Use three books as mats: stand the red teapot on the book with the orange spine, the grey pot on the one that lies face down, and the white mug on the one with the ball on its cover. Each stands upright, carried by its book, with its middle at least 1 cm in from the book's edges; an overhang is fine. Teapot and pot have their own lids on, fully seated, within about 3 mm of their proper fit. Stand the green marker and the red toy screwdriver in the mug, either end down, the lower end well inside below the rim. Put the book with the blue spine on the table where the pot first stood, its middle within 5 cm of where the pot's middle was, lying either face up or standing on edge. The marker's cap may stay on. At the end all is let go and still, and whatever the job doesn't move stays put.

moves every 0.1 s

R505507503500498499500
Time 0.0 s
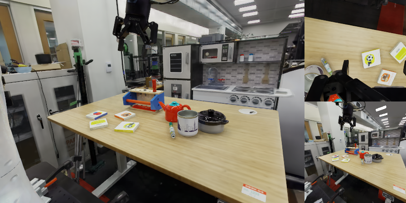C516 R481500383474596505412474541088e414418297

R511515505501495498500
R519526510502491496500
R526535513502488495500
R528537513501488495500
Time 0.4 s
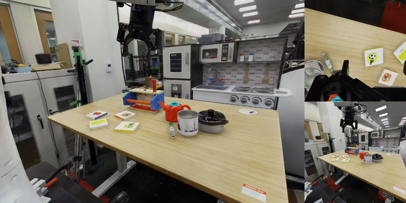C516 R485506386476597506409475534088e416418300

R530539513500487494500
R531539514500486494500
R532539514500486493500
R525530510500489494500
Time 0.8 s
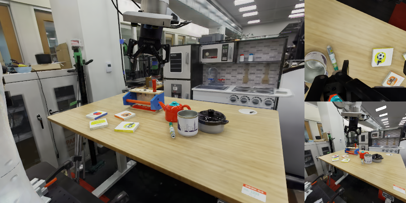C516 R493517390480598505405479523088e422417308

R526529510500488494500
R528529511500487494500
R531532513500486493500
R526526511500489494500
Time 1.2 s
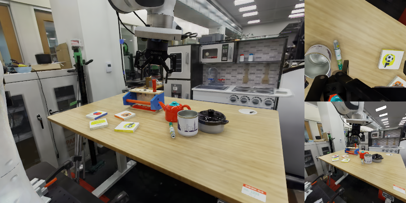C516 R499527392484599504402484512088e426418315

R528528512499488494500
R530530514499487494500
R533533516499486493500
R528527513499489495500
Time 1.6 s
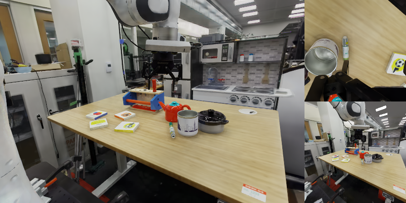C516 R506536395489599503401489501088e431419322

R528529514499489495500
R530530516499488495500
R532532517500487494500
R527526515500489495500
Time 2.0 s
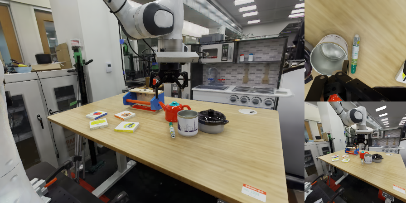C516 R513545398494600501401494490088e436422331

R525525515500490496500
R523522514500491497500
R521519514501492497500
R519517513501493498500
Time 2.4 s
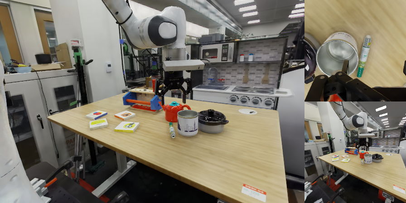C516 R518552401497600499402497482088e440425337

R516514512501494498500
R513510511502495499500
R512508510502496499500
R511507509502496499500
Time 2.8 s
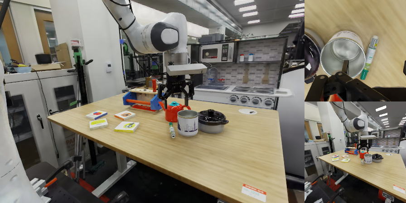C516 R521556402499600498403499477088e442427341

R510507509502497499500
R510507509502497499500
R510508509502497499500
R509506508502497500500
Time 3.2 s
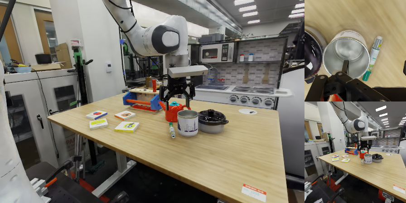C516 R523558403500600498403500475088e443428342

R507504508
R506502507
R505500507
R504500506
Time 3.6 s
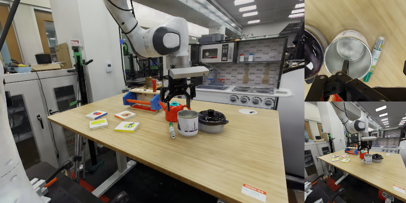C516 R523558403500600498404500474088e444429343

R504500506
R504500505
R503501503
R502501502
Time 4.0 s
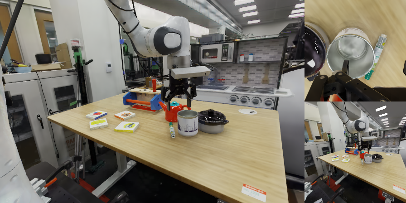C516 R524558404500600500404500473088e444429343

hold
hold
hold
hold
hold
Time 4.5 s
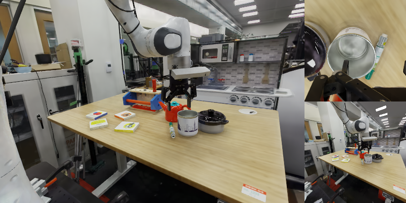C516 R525559405500600500404500473088e445430344

R499507500500500500460
R498514500500500500460
R498522499500500500460
R498528498500500500465
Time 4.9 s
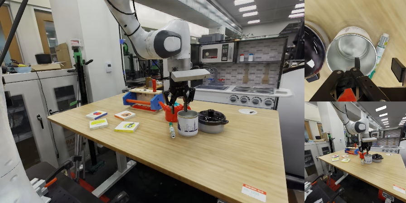C516 R525562405500600500404500473051e445431345

R498528497500500500480
R498525497500500500490
R498515497
R497507498
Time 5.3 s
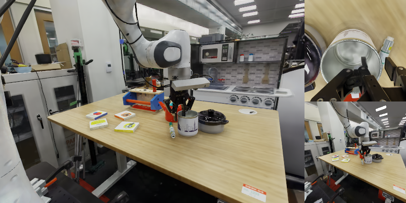C516 R525569405500600500404500473036e448434348

R497501498
R497498498
R497498498
R497498498
R497498498
R497498498
R497498498500500500464
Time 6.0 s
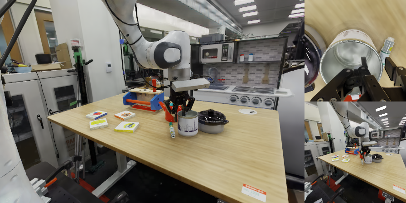C516 R525569405500600500404500473035e448434348

R497498498500500500464
R497498498500500500466
R498497499500500500481
R498497499500500500494
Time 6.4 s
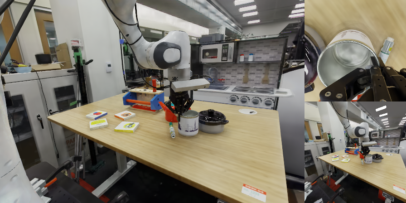C516 R525569405500600500404500473006e448434348

R498498499500500500494
R498498499500500500494
R499498499
hold
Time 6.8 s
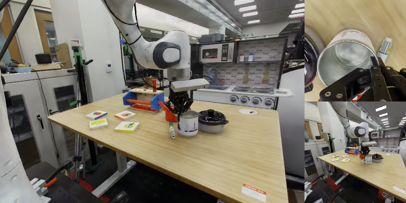C516 R524569404500600500404500473006e448433348

hold
R501498501
R501490501
R501482501
R501471501
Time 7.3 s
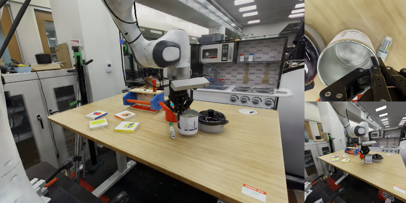C516 R524567405500600501404500473006e447432347

R500463499
R500470498
R502480496
R502491495497500499494
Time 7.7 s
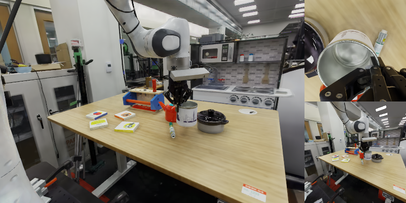C516 R523559406499600504404500473006e444429343

R503499494496500499494
R503502494496500499494
R503502495496501499494
R503501497497501499494
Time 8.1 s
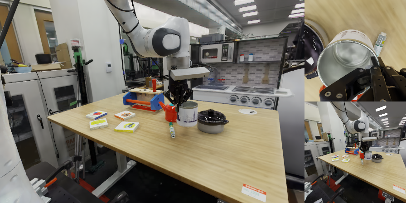C516 R524559405500600502404500473006e444429343

R502501499
R502501501
R502501502
R502501502
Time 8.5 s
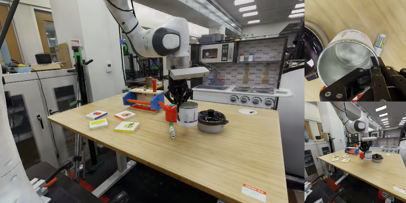C516 R523559404500600501404500473006e444429343

R502501502
R502501501
R503501501
R502501501
R502501501
R502502501
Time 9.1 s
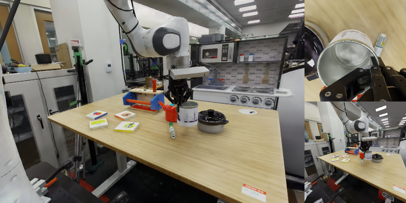C516 R524558404500600501404500473006e444429343

R501502501
hold
hold
hold
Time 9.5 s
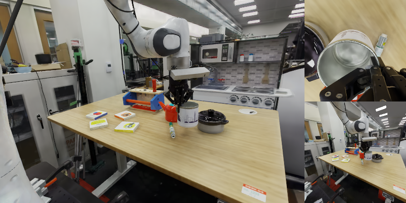C516 R524559405500600500404500473006e444429344

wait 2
R491499502500497500494
R483499503500495500494
R469500506500490500494
R456500507500486501494
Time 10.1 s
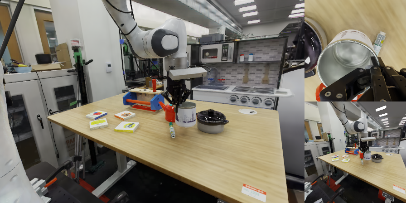C516 R521560407500600499405500469006e443429344

R456498505501487501494
R452495504502485500494
R451492503503484500494
R448491502503482499494
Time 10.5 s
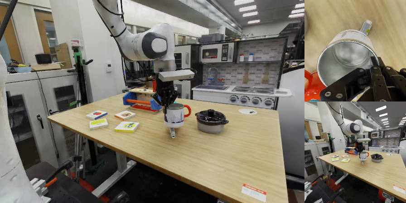C516 R509561410499600497410498457006e440428343

R445491502504481499494
R444492503504481499494
R444492502504481500494
R445492502503481500494
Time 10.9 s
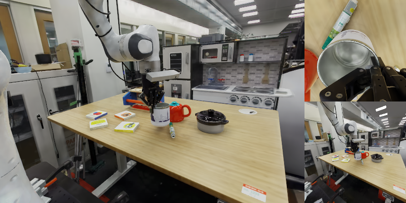C516 R494561413499600497418498443006e435425341

R446492502503481500494
R448493502503481499494
R448493502504481499494
R448493502504481499494
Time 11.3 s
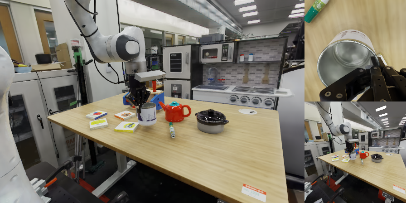C516 R479561416499600497428498430006e431423338

R448493501504481499494
R450493501503482500494
R455493500503483500494
R461493499503485500494
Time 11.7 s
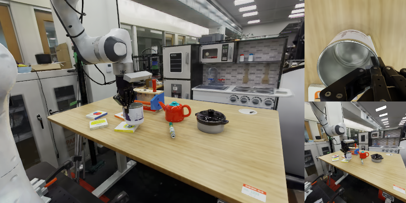C516 R465562419499600497440497420006e428422337

R469493497503487499494
R478498496503490499494
R484502495504492499494
R488504494504494499494
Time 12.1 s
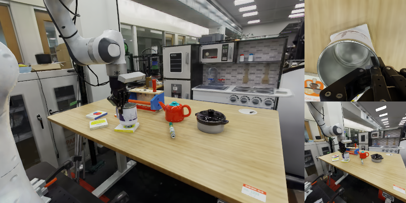C516 R459563420500600498446498416006e426422337

R491505494503494500494
R492504494503495500494
R494505496503496500494
R495507497503496500494
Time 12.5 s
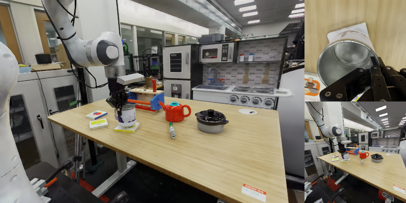C516 R458564419500600498448499415006e426422337

R496509497502497500494
R496509497502497500494
R496507498502497500494
R496505499502497500494
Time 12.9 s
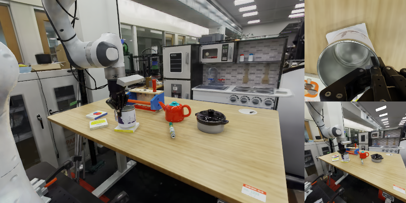C516 R457565419500600498448499415006e426422338

R496504499502497500494
R497504498502497500494
R497504498502497500494
R497504498
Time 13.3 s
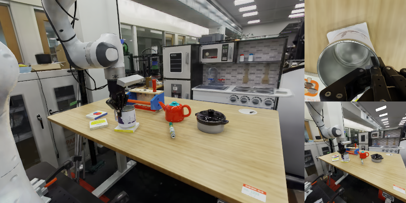C516 R457566419500600500449500414006e426422338

R497503497
R496503497
R496502496
R496502496
